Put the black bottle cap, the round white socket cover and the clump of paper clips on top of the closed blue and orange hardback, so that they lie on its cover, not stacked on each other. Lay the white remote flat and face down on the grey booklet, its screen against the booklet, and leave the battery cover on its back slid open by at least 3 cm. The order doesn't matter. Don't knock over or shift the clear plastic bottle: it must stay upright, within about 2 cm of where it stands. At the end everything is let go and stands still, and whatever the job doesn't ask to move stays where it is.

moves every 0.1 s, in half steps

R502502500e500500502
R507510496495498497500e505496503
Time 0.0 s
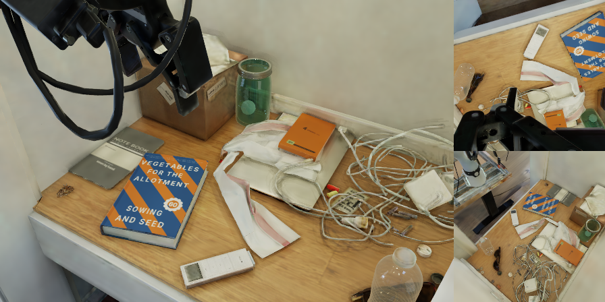C538 R486561347510597520430492571088e397509246

R517520492489496494500e510492508
R528534488482492489500e515488513
R538546486474486485500e522482520
R548556486469480480500e528478525
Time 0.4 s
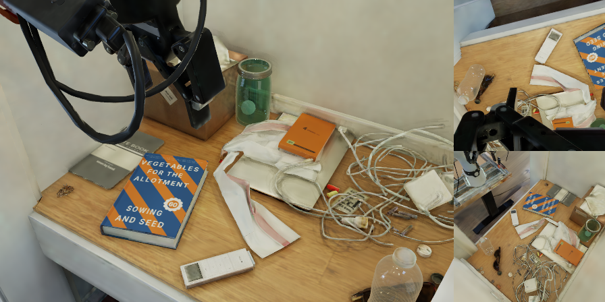C538 R490566344514598512428502569088e399507248

R556564484463476477500e533476532
R560568486458470474500e538474537
R565570487454464473500e541472543
R567572490451458471500e547472548
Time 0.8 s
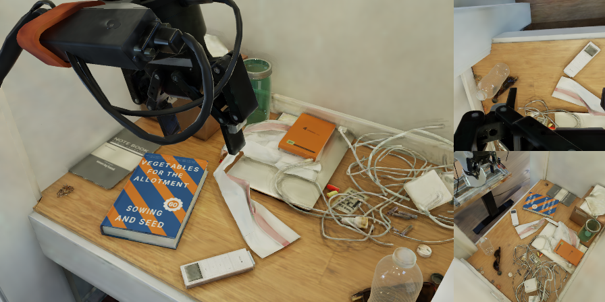C538 R499576341527596493421526556088e404503254

R569572496447452470500e550472553
R566572503445446470500e551472559
R562574514443440473500e554474563
R556574523442434475500e554476566
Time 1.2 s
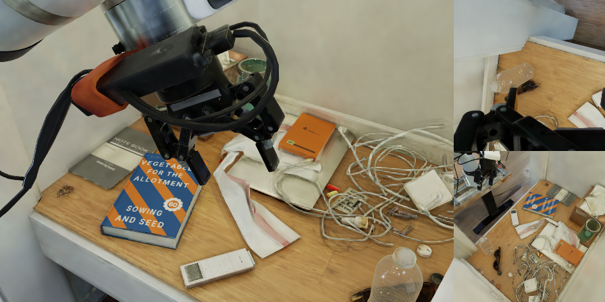C538 R508587340546585476417551523088e411499262

R550576533440428478500e555480570
R539580543441424479500e556482574
R527586554439420482500e554486577
R514592560440416486500e553490579
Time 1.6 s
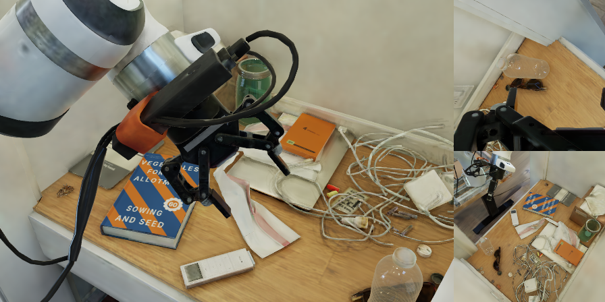C538 R514600346566570473425560474088e420496273

R499598566441414490500e551494579
R485604568442414494500e551498577
R469608568444414497500e548502576
R454612565445414501500e544506577
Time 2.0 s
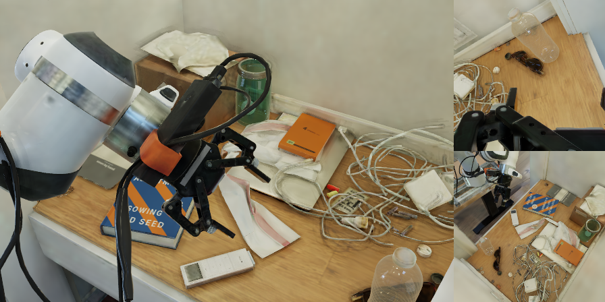C538 R512616355578561486449549429088e427496284

R443616559447414503500e540510574
R432616549450418504500e537512570
R424614540453422508500e534514567
R419610531457426509500e531516563
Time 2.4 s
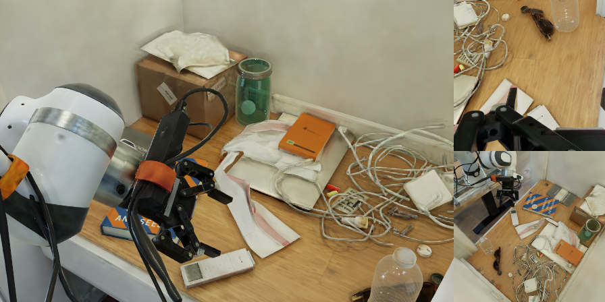C538 R502633362579561504485527405088e433498295

R417602523459430508500e526516558
R419594513463436510500e523516550
R422584506467442509500e519516545
R431570500473450510500e516514538
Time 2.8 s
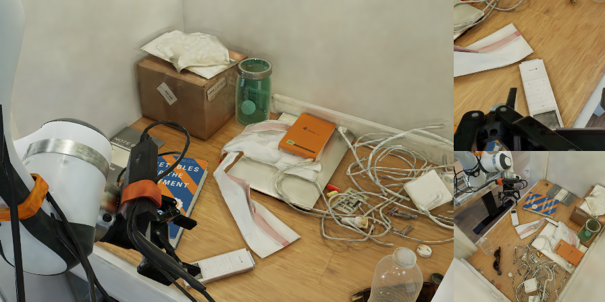C538 R490648363573567517515509402088e437500303

R440556498477458509500e512512528
R453542497483468506500e508508521
R467526499489478504500e502504512
R480512500493486504500e501502504
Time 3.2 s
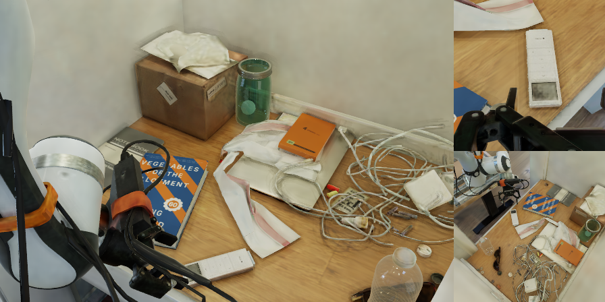C538 R484655362568570522529501404088e438502307

R488502502496492501500
R495498503498494500500
R495496503
R495496503
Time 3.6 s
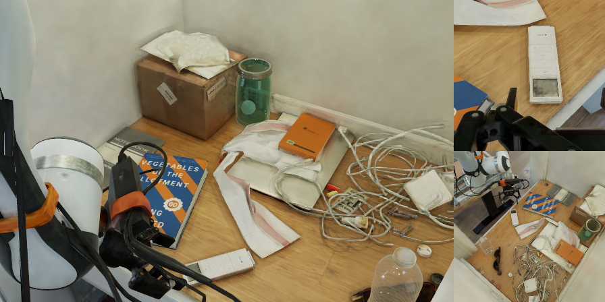C538 R483655363567571522531500405088e438502308

R496496501
R498496500
R500496500
R500494500
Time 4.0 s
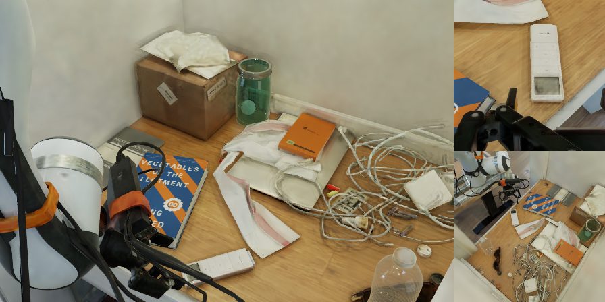C538 R482656363567571523533500405088e438502308

R502494500
R502494500
R502494500
R502494498
R502496498
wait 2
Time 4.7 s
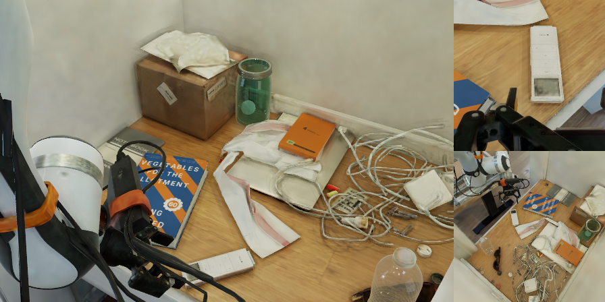C538 R483655363567571523532500405088e438502307

hold
hold
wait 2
R506516509500500500477
R511532516500500500477
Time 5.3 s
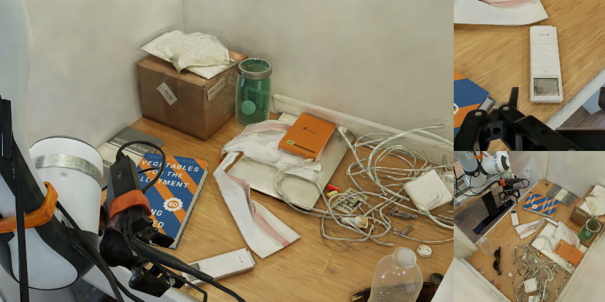C538 R483655363567571523533500406079e438502307

R518546519500500500481
R522556520500500500491
R522560520
R520556518
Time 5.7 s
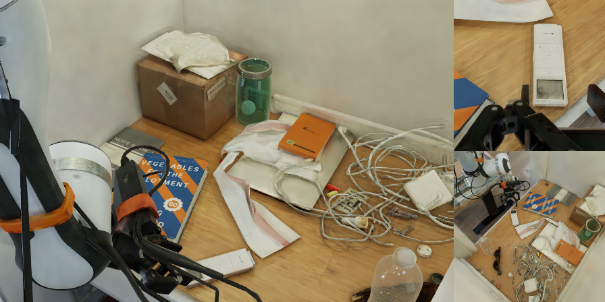C538 R484659364566571524535499406065e441504311

R520550516502506502500
R517546515502506502500
R519542512504506499500
R518540511504506499500
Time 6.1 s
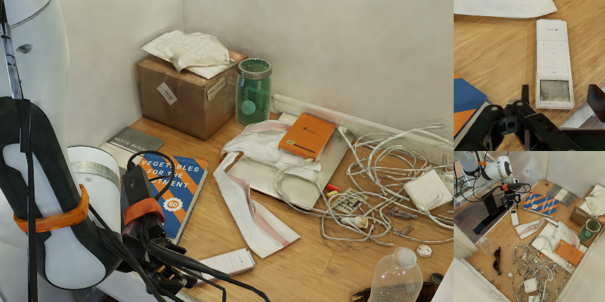C538 R486662365566571524535499406065e443507315

R518540509504506499500
R516538509504506499500
R514534507502506500500
R511528506
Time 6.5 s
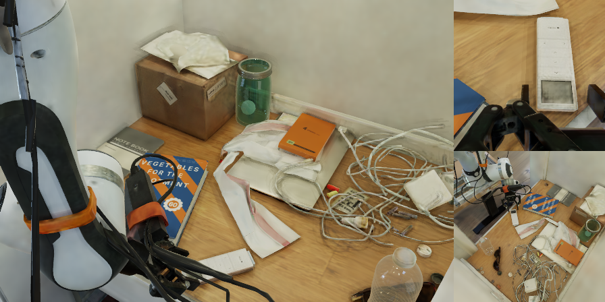C538 R487665366566571524535499406065e445508318

R511524506
R511522504504504499500
R511520504504504499500
R507520503
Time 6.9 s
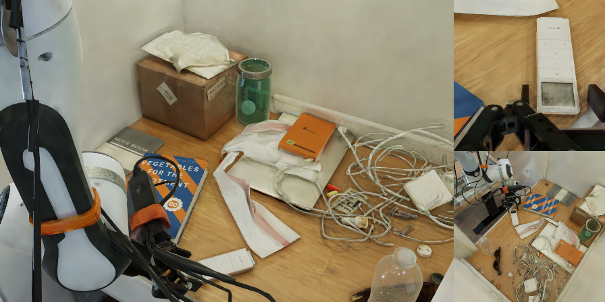C538 R488665366566571524534499406065e445509319

R503516504
R499510504
R497502505
R498498502
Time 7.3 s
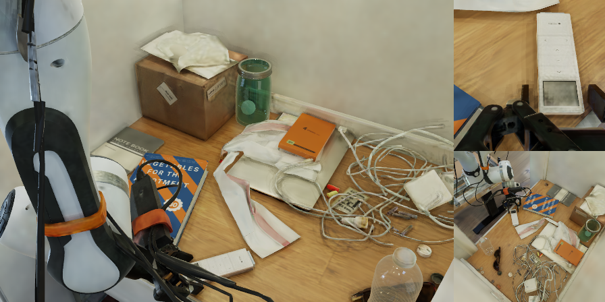C538 R488668366566571523533500406065e447511321

R498494500
R500494500
R500494498
R500494498
R500494498
R500494498
R500494498
R500494498
R500494498500500500460
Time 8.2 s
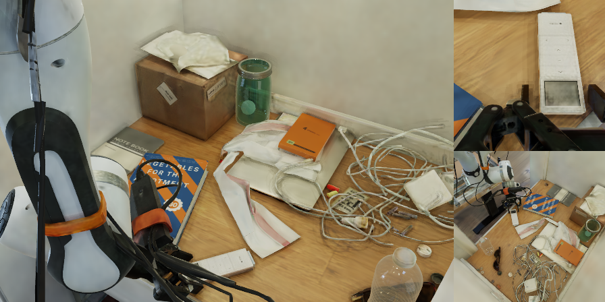C538 R488668367566571524533500406063e447511321

R500494498500500500460
R500496498500500500460
R499498496498500500460
R497500496498500500460
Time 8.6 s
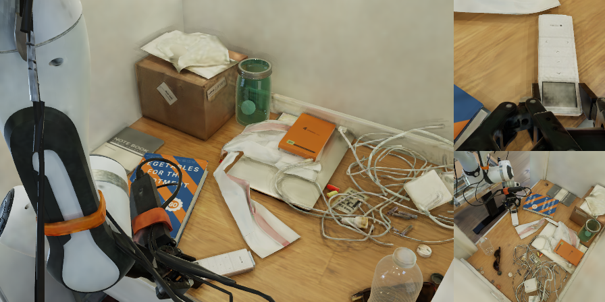C538 R488667367567571524533500406045e447510321

R499500496498500500460
R500500498498500500460
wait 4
R498478502505504503490
R497456505511508506490
R489436518523518512490
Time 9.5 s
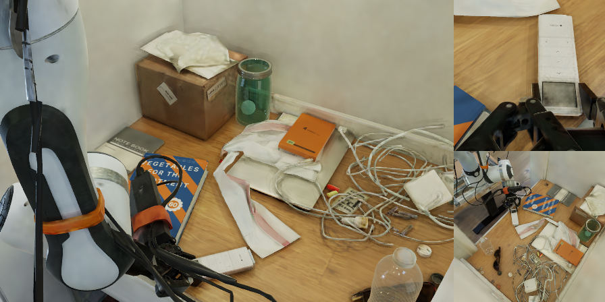C538 R488665367566571524532503405044e446509319

R484424532534524516490
R475428546542530518490
R470440553545532519490
R467452556545532521490
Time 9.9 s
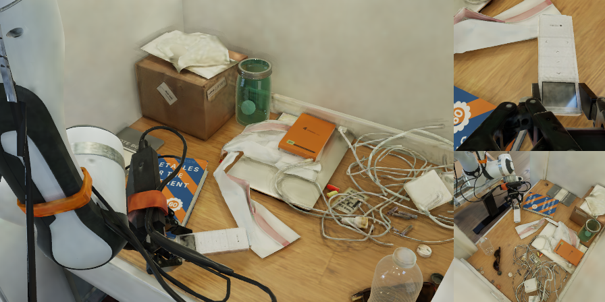C538 R485655374564571530519523404044e441504311

R467462558546532523490
R468466562544534524490
R469468568544534524490
R470468573544534526490
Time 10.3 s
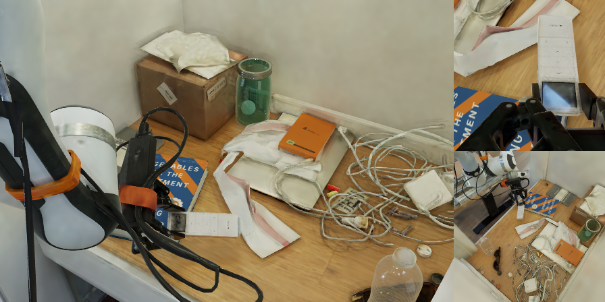C538 R481649382562570535501544410044e439502308

R469470576544532528490
R469470576544532528490
R466470574542532528490
R466468574542534528490
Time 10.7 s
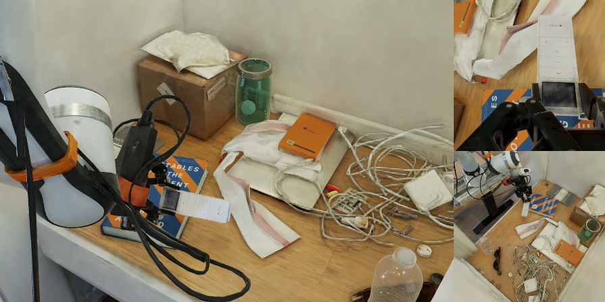C538 R477645391559570540485559420044e437502308

R464468575543532530490
R465468577543532530490
R465468577543532532490
R463470577541532532490
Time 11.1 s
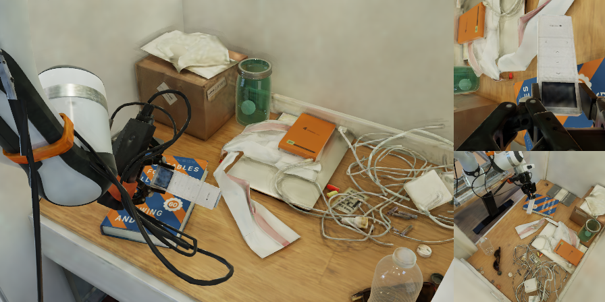C538 R473639401556568546463571440044e436502307

R463470577541532532490
R463472577539530533490
R461474577540530535490
R461478579540530537490
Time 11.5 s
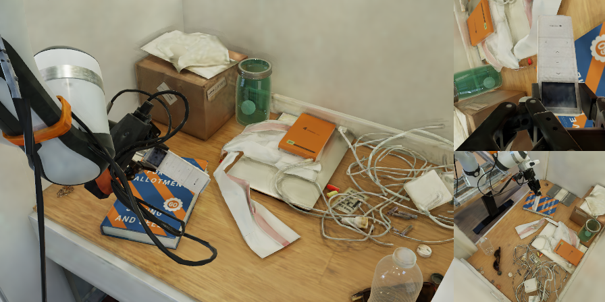C538 R469633411554567552445574461044e435501307

R459482580538530537490
R460488582539528539490
R460494582537526539490
R460500584535526542490
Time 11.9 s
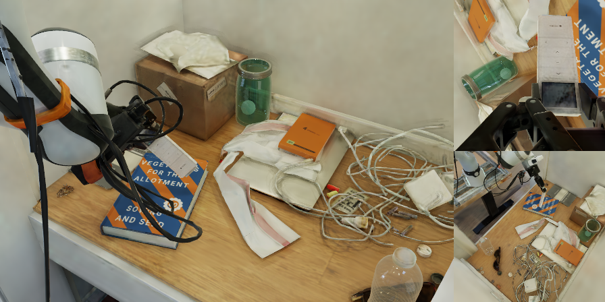C538 R465627420550565557430569484044e435502308

R460506586535524542490
R461510588536524544490
R461514588536522544490
R461518590534520546490
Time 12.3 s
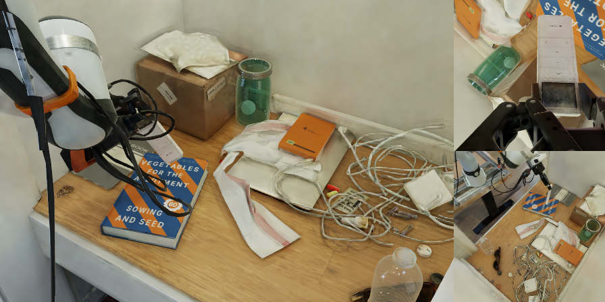C538 R460625429546563563417556504044e437503311

R461520590532518547490
R463524589530518549490
R465528589531518551490
R467530588529516551490
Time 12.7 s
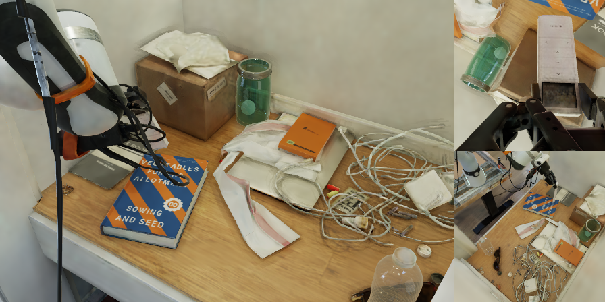C538 R456624438540561568410539518044e439506316

R467534588529516553490
R467534588527516554490
R465536589527516554490
R466544583523514550490
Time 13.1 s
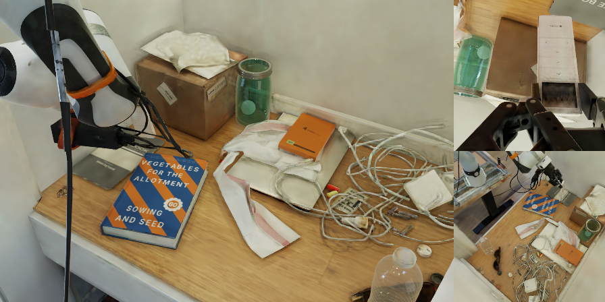C538 R451625449531558575405511531044e445511322

R468550574519510545490
R474554562516508540490
R480550551513508532490
R484548540509506523490
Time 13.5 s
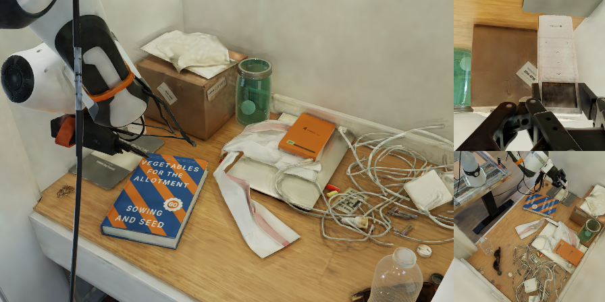C538 R448629455525557578406494534044e450516327

R486544533506504517490
R490542529505504513490
R491540526506504509490
R493540524506504509490
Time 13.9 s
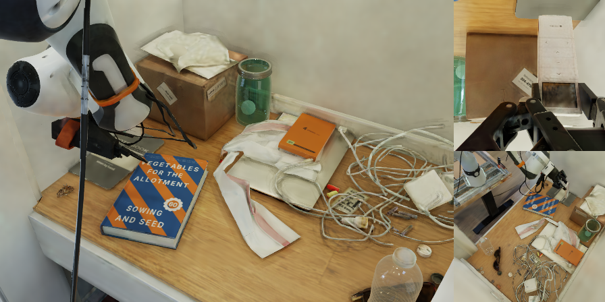C538 R447632457523558578407491535044e452518329

R491540524506504509490
R492538522504504509490
R494532522504504507490
R496526519504502507490
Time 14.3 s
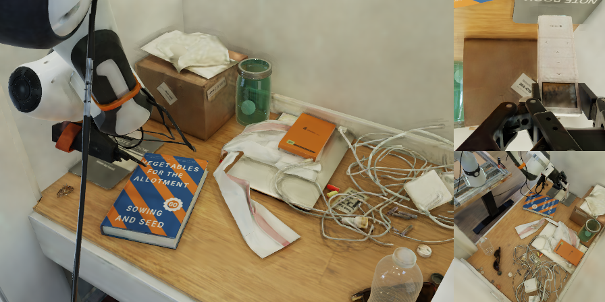C538 R447634457523558578407489535044e453520330

R496524519503502505490e520526516
R495522517503502505490
R495522517503502505490
R497522513
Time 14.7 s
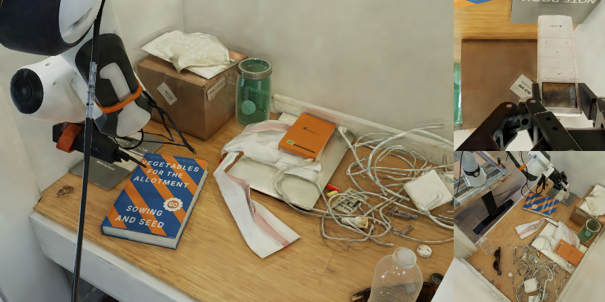C538 R447635459523557579407488535044e454521331

R498516511
R499508506
hold
R500496500
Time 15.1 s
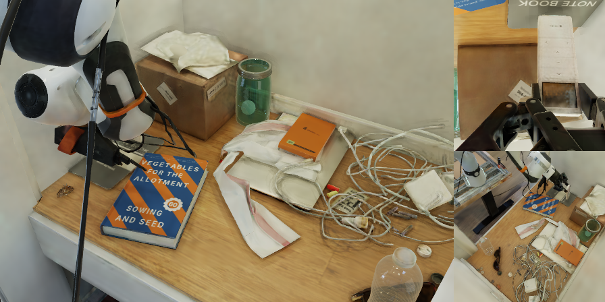C538 R446638460522557579408486536044e455524333

R500494498
R499496496
R499496496
R501496496
R501496496
R501496496
R501496496
R501496496
R497508496
R493520495
R484524481494500499490
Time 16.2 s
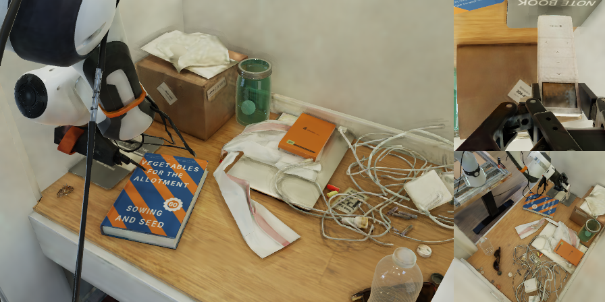C538 R446637460522557579408486536044e455524333

R477528468490500500490
R471530457486500501490
R467528450482500502490
R466530444478498500490
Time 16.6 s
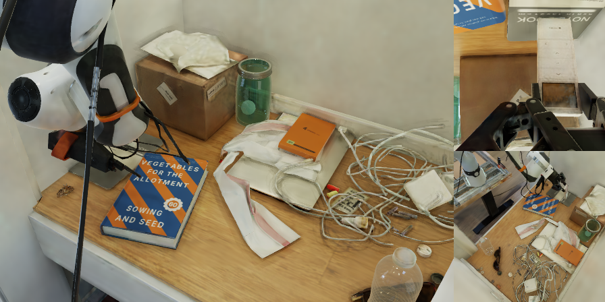C538 R444640456522560577408487537044e455523332

R462538436476496501490
R464544434474496501490
R464550434474496501490
R467556437474496501490
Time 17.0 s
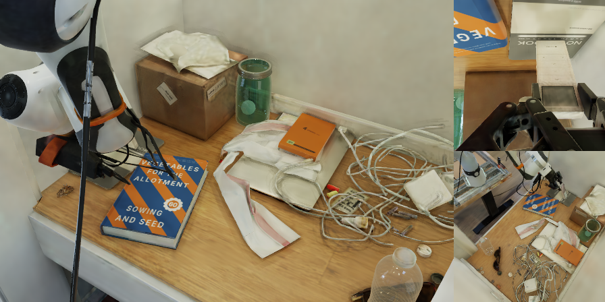C538 R439643449521566572408489537044e452521331

R469560439474496501490
R471566441472496502490
R474570444472496502490
R479572449474496501490
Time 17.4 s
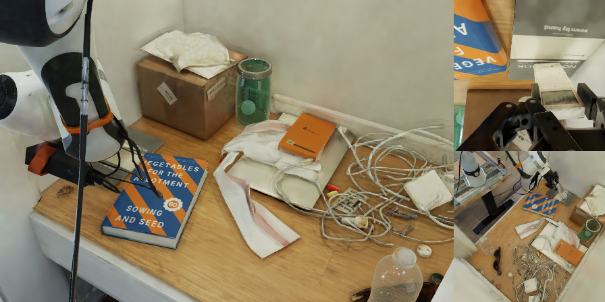C538 R435648444520572566407492537045e451520332

R482574453474496503490
R484576454474498503490
R486574462476498503490
R489556478482498504490e513526522
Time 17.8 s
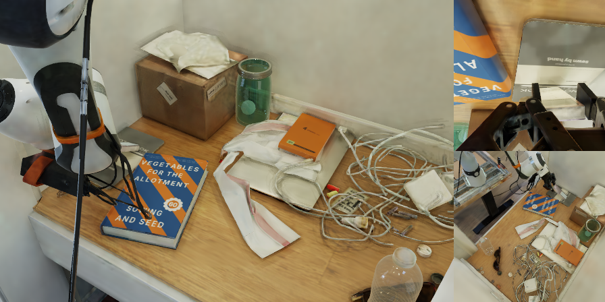C538 R434655438520578560407495537044e450522333

R489550484484496503490e512526520
R491546487486496503490
R492546489486496503490
R493540493488498502490
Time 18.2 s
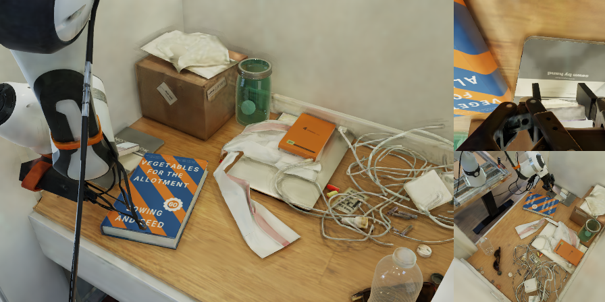C538 R433659436519580557407496537044e451523334

R493540493488498502490
R493540495488498502490
R495542495488498502490
R493542497488496502490
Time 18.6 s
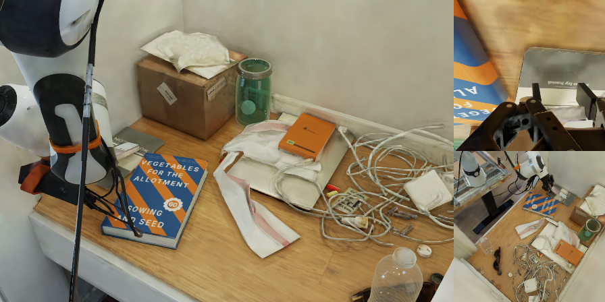C538 R432661435519581555407496537044e452524335

R494538499490496502490
R495532503490498502490
R495528505492498502490
R495524505494498501490
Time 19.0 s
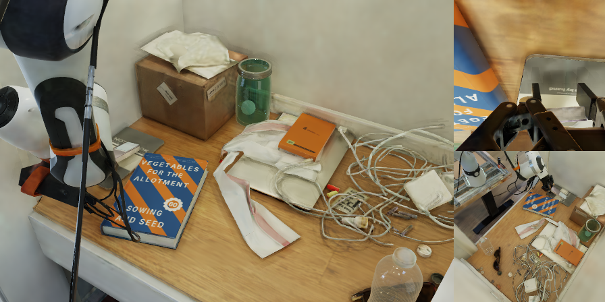C538 R432663435519582554407496537044e452525336

R495524505494496501490
R495522505494496501490
R495520505494498501514
R493514506496498503513
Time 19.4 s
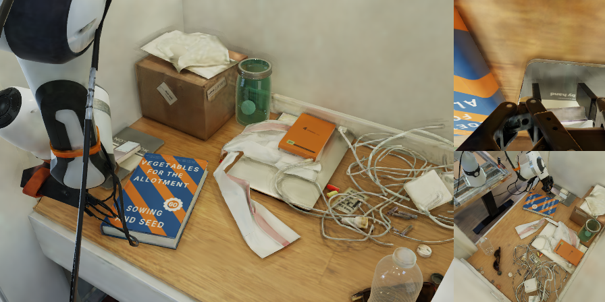C538 R432665435518583552407497537048e452526337

R495508505498498502513
R496502503500498502505
hold
R500494500
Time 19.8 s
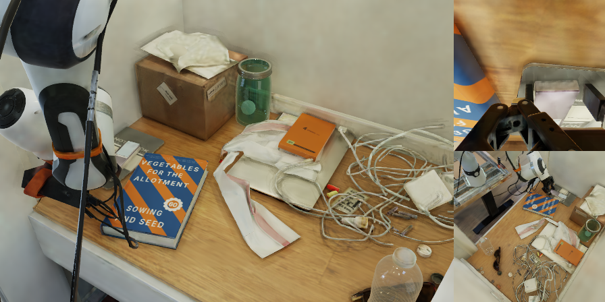C538 R432666435517584552407497536057e452528338

R500494498
R500494498
R500494498
R502494498
R502494498
R502494498
R502494498
R502494498
R502494498
R502496498
